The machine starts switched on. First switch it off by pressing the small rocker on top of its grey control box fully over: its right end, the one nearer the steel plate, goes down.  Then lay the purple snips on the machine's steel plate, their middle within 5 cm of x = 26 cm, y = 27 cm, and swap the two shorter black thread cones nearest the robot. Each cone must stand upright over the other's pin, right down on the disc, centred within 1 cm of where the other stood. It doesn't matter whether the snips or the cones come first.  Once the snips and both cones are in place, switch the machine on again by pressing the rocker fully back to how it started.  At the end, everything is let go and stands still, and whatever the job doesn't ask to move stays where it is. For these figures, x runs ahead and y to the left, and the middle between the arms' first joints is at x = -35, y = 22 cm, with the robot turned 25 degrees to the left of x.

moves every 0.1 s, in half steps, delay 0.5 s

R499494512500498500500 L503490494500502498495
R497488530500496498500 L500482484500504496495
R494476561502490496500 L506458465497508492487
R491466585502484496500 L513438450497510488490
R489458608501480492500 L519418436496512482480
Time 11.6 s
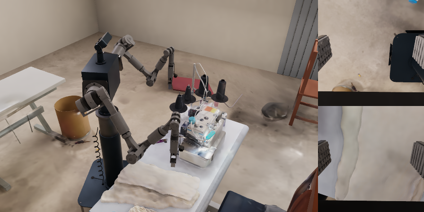C535 R525797537499600502489502401081e478767529 L527796749499600501490501401082e491775756

R487452624501478492500 L523406427494516481487e566436497
R488450630501478492500e533474567 L525402427494518479479
R488448632501476490500e533468569 L523400435498518478489
R487450626499476492500 L526404425496516478479e557420470
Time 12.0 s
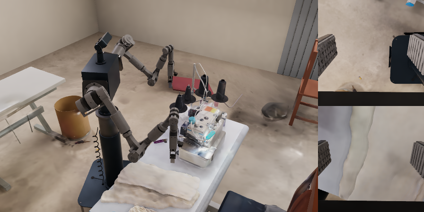C535 R524794545500600502495502400081e479766534 L529790745503600500486500401070e496771753

R487450628499476492500 L528410421496516476488
R492452630501476492500 L533428410496516480482
R498454633501476492500e522452574 L537442398496516482492e531438489
R504458634510474479500e511466551 L543462395497514486488e524450501
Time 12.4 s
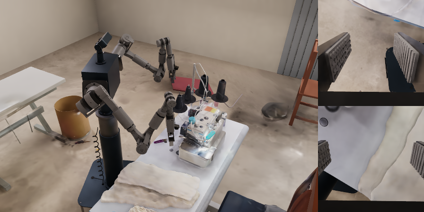C535 R522784571506600503511502401081e485763548 L533770730518598494475498403043e509758748

R510460630519472466500 L547478396497510488495
R514466629523472465493 L545494393497510488494
R518470633523472465493 L545504391497510490500
R520472631523474465491e498502496 L534528406499510494493
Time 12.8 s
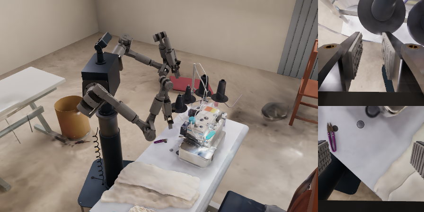C535 R520774598512599504529500404081e489756566 L541752710532594486464498407018e518744741

R520474629521472466500e504500479 L526550421499508494500
R519480609517476468500 L518564438500506496500
R514482597515480472500 L511572449500506498500
R509488563510486483495e512492479 L504556465
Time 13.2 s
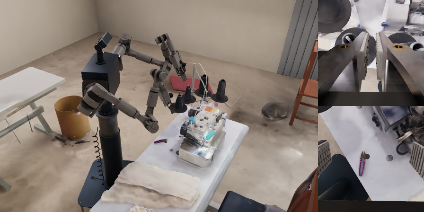C535 R524766627533592522549503413077e489753575 L552747687540589479456499410004e521737739

R502494538505492491495e525478469 L498538482502502502500
R505496514502496496500 L497518490
L496508498
L496506498
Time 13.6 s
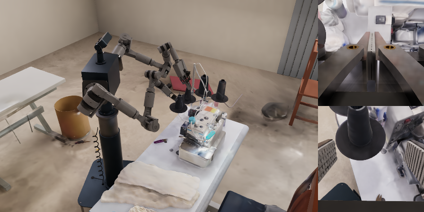C535 R529760654549576543565501424071e488755573 L559755670544586475450500413000e519741736

L494506499
L494506499
L496506496
L496504498
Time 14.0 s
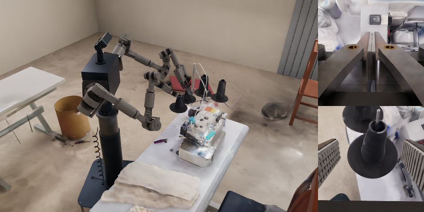C535 R530759661551570550570500429066e489754570 L560761667544586474449500414000e517745736

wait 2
L507506493
L513512487
L528528475
L540540464
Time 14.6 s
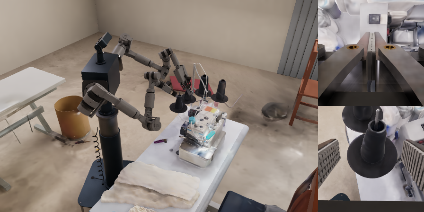C535 R530759661551571549570500429066e490754570 L559762667543586475449500414000e517745735

L546548459
L552550454
L542546463
L531542471
L513536487
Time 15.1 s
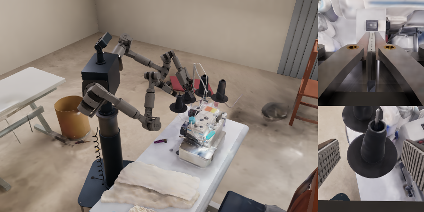C535 R530759661551571549570500429066e490754570 L564766662543586474449500414000e516745734

L498532498
L492522503
L491518507e500506518
L490514505e502502520
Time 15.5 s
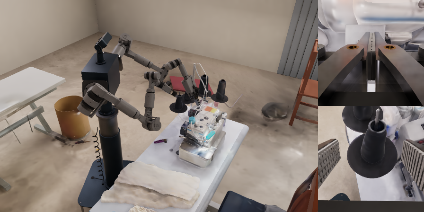C535 R530759661551571549570500429066e490753570 L574777654543587475449500414000e515746731

L491514507
L494510505
L498504502
L498504502
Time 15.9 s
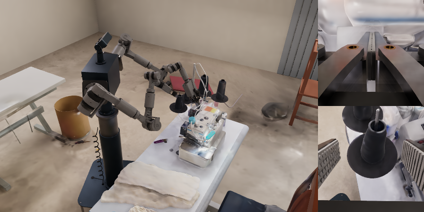C535 R530759661551571549570500429066e490753570 L575781652544586474449500414000e514748731

L498504502
L498504502
L498504502
L498504502
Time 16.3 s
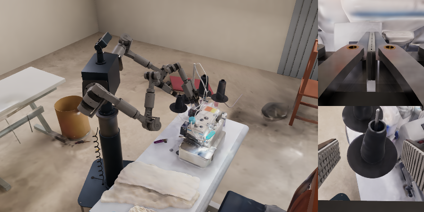C535 R530759661551571549570500429066e490753570 L574782652545585473448500415000e514748733

L498504502
L498504502
L498504502
L498504502
L498504502
L498504502
L498492502
L500482500
L499456508500500500514
L495430515500500500506
L486422538500500500510
L476420559
L473420569498500498511
L473422569498500498510
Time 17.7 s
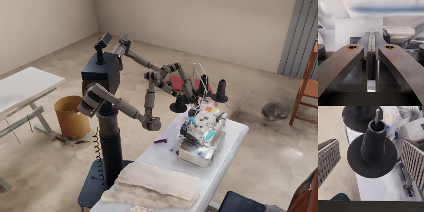C535 R530759661551571549570500429066e490753570 L573781654543587475448501414000e515747733

L472428575500500500516
L468436582500500500512
L465462590500500502528
L464484598502500504523
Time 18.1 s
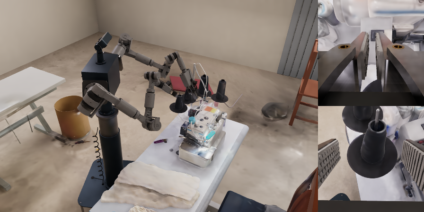C535 R530759661551571549570500429066e490753570 L569765664543587475449501414008e519741737

L469498588502500504530
L472506577500498504518e490522535
L482506554500498504516e490520521
L489504529500500502508
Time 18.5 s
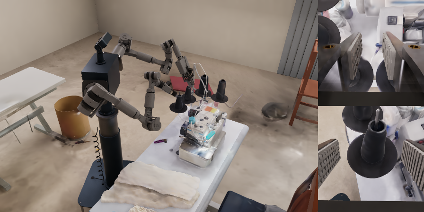C535 R530759661551571549570500429066e490753570 L561750681542587475448501415026e521737745

L495502515500500500505
L498500504
hold
hold
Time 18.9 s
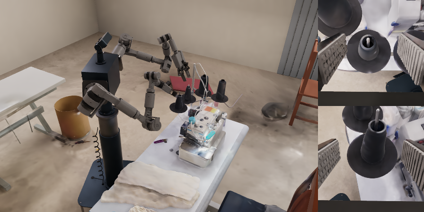C535 R530759661551571549570500429066e490753570 L555750699540589477449500414057e521739754

hold
R505506506 L502512500
R511512511 L506522497
R524528520e510490483 L512546495
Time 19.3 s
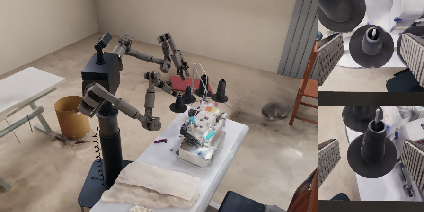C535 R530759661551571549570500429066e490753570 L554750701539589477449500414061e520740756

R535540528e512488481 L515566492
R537544526 L515572492
R535542526 L515568490
R526534519 L510554497
R518526516e511486491 L506540499e480528498
R511520513e515482488 L504532498e483524494
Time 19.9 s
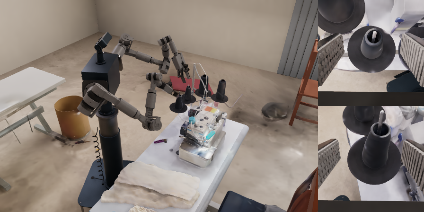C535 R533764665550571550570501429066e490753569 L556756700540588476449500414061e517744758

R513516507 L502526496
R507508505500500498463 L500514500500500502467
R500502502500500500463 L498504500500500502466
R500500500500500500473 L500500500500500500475
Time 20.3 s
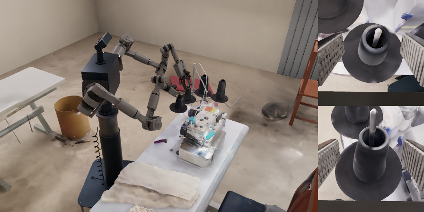C535 R540771670550571549570500428066e490753569 L559769699540589477449500414061e512752761

R500500500500500500486 L500500500500500500485
R500500500500500500486 L500500500500500500485
R500500500500500500486 L500500500500500500485
hold
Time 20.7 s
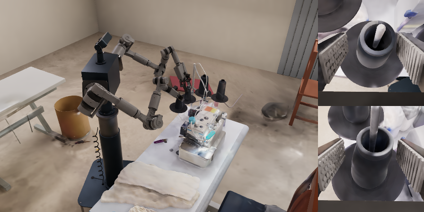C535 R542774671551571549570500428050e491751568 L560773699539589477449500414049e509755761

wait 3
R500488500 L500488500
R500474500 L500476500
R502448500 L502448498
R500426500e531444509 L502424498
R502416502e533434511 L504410498
R504412500 L502406498
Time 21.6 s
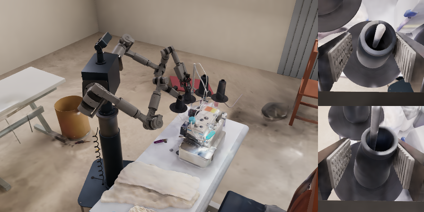C535 R542774671551571549569500428044e492751568 L560773699539589477449500414044e510755761

R502412502 L502408498
R500412502 L504412496e530438459
R500424502 L504424496e524446461
R502436502 L502436496
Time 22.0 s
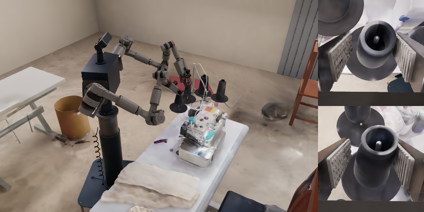C535 R541762672550571549570500428044e496743570 L559762699538590477448500414044e515747757

R502446504e515448506 L491450511
R505450508e513448505 L480458522
R516466520 L474474535
R522482534 L468488544500502500490
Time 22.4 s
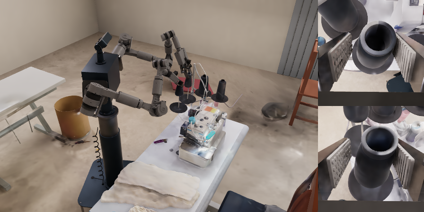C535 R542744672550571549570500429044e500731574 L559743699538589477449500414044e523734750

R527496543 L458494561502508502490
R530502551 L449494574505510506490e502488554
R539506560 L451494571503510506490e501482568
R544508570e489460545 L455494573502508504490
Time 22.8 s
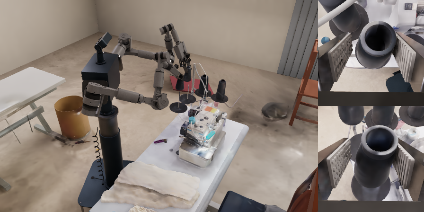C535 R543733673551571549570500428044e503721577 L556733702538589477448500414044e525727748

R542510570e487454546 L469496552502504504490
R545510566 L483496528502504502490e494484559
R529506549 L491498511e491482565
R515504531 L501500510
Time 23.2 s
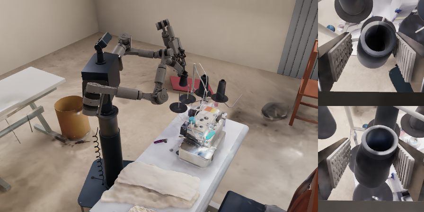C535 R550732683551571549570500428044e501716584 L546732715534591476443500418044e526725754

R507502513
Re502486498 Le497498514
Re503490494 Le497498514
hold
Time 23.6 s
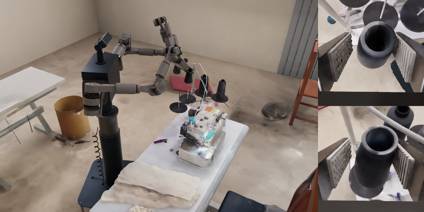C535 R560735697551571549570500428044e498709593 L540731724531592476439500421044e525722765

hold
hold
hold
R498510500
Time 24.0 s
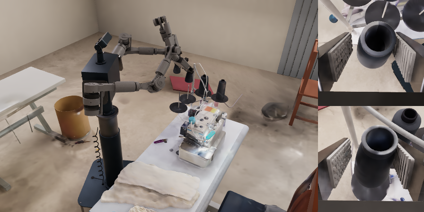C535 R561735700550571549570500428044e497706597 L540731725532592477440500420044e524721769

R498520498
R498530500
R498536500
R498540498e506506483
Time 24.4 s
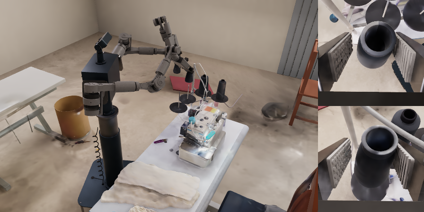C535 R561735700550571549570500428044e497706596 L540731725532592477440500420044e524721769

R500540500e508504483
R502556496
R500568500
R498580500
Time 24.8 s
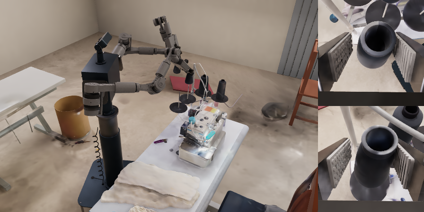C535 R561739700551571549570500428044e497709595 L540731725532592477440500420044e524721770

R496584500
R496578500e497530488
R498570500e499522490
R500550498
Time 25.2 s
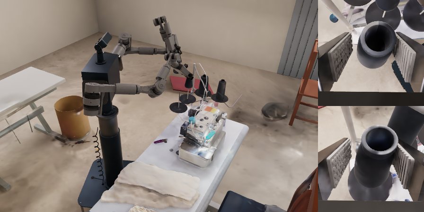C535 R561749700551570549570500428044e498713592 L540731725532592477440500420044e524721770

R498532498
R498522500
R498520500
R500510500e504492496
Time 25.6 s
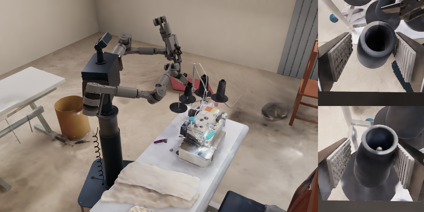C535 R560766700551571549570500428044e497721591 L540731725532592477440500420044e524721770

Re506488497
hold
hold
hold
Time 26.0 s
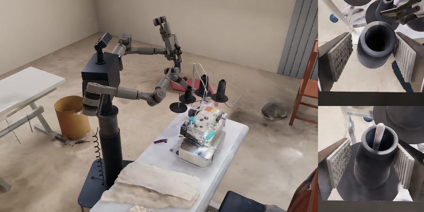C535 R561773700551571549570500428044e497724590 L540731725532592477440500420044e524721770

hold
hold
R500500500500500500520
R500500500500500500520
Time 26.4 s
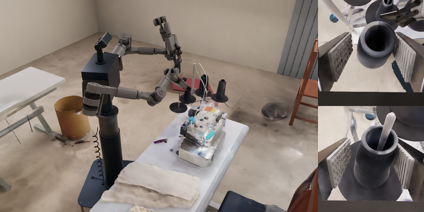C535 R560774701550571549570500429044e497723590 L540731725532592477440500420044e524721770

R500500500500500500517
R500500500500500500507
hold
hold
hold
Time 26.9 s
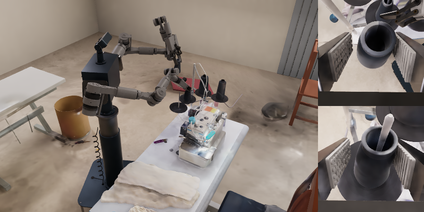C535 R560774701550571549570500429050e497723590 L540731725532592477440500420044e524721770

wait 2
R495488494
R489476489
R480448478 Le492490535
R473424469 Le490486541
R465414457 L501502508
R458410448
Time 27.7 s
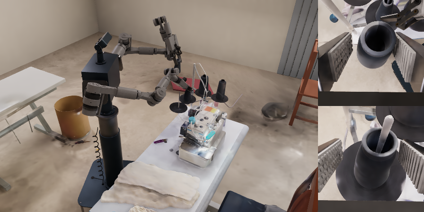C535 R560773700551571549570500428060e497723589 L540731725532592477440500420044e524721770

R450426427498506500500e523456447
R442444406494512505500e521462448
R435470394493514507500 Le493490527
R431492395495516507500 Le493490525
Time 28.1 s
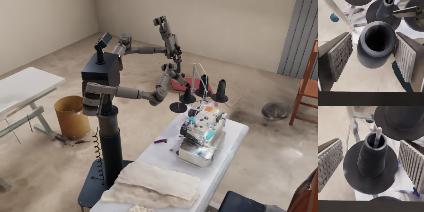C535 R554761695550571549570500428060e501719583 L540731725532592477440501420044e523719774

R429518395493518511500 L497500492
R431538399491518513500 L495500474
R429544401491518513500e497538474 L489504449
R427546401491518513500e496544478 L482504427
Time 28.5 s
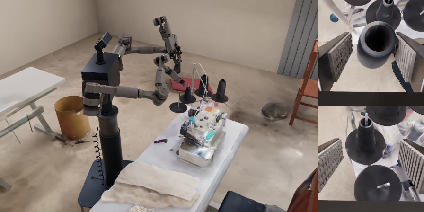C535 R542747677551574544565500424060e505712573 L540731725532592476440500420044e523719774

R426556405494518515496 L480504410
R430558405492518515500 L480504402
R438578422493516509495 L485504399
R445598439496512504500 L491506398500500498490
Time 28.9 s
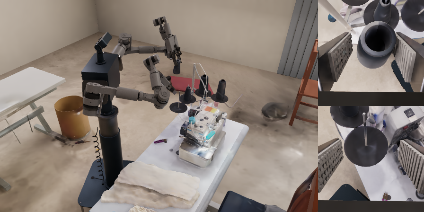C535 R526752654550581532553501415060e507712564 L539731722531592477440500420044e524718773

R459616458500506498500e519330466 L503508399498494496490
R486616465499504486500e504406520 L514508400495490494490e498502422
R486622481499500486500 L521510411495490494490e495504432
R479630496501500490500 L521510417498492496490
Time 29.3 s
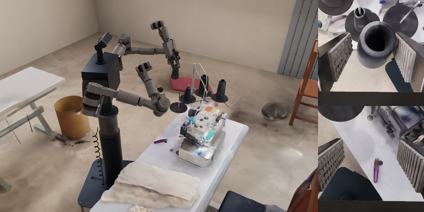C535 R510765633545587520540501408057e506718559 L535732702531592477440500420044e527715758

R476620497502502496500 L516508444498494496490
R476606499502500496500 L511506467
R486570497 L507504487
R488542497 L502502498
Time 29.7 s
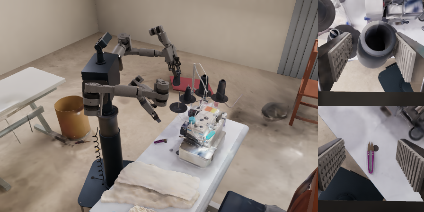C535 R503790626549585518534501406056e507703556 L537733681536590476445500417044e528714741

R496518500
R496506500
R500500500
hold
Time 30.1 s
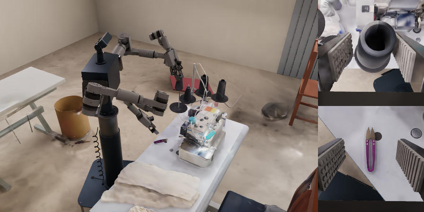C535 R499813625553582519533500406056e505721561 L540734670538589477448500414044e527715734

hold
hold
hold
hold
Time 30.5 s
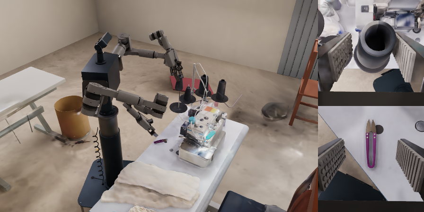C535 R499817625554582519533500406056e504725561 L540734670538589477448500414044e527715734

R504512502 L504510500
R510522503 L506518501
R521542506500500498489 L502530504
R531562509500500498489 L500538502
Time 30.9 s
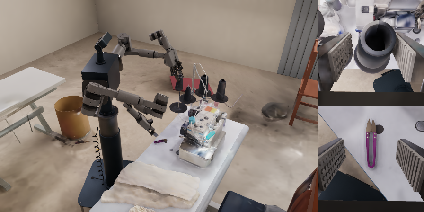C535 R499817625554582519533500406056e504726561 L541734670538589476448500414044e527715734

R525558505498500500489 L500540502
R521546504 L498540502
R515534505 L498556502
R508526503 L498570502e483564508
R508522501 L496580504e477574510
